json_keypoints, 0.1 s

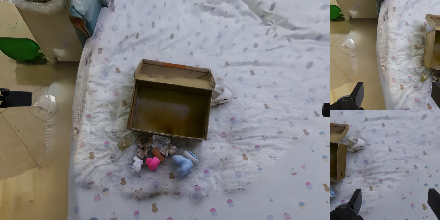R 382 -358 451, 49 -1 -87, -1 -100 0, 87. L 377 349 460, 50 -1 -86, 0 -100 1, 88. Camera 118 9 921, 47 2 -88, 5 -100 0
{"right": {"points": [323.6, -357.0, 555.8, 382.8, -304.6, 450.9, 381.4, -411.9, 451.3]}, "left": {"points": [316.5, 350.3, 564.2, 376.5, 295.5, 460.7, 377.0, 403.1, 460.1]}}

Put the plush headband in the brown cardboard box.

{"right": {"points": [330.7, -347.5, 547.6, 388.3, -294.2, 442.0, 387.6, -401.5, 442.1]}}
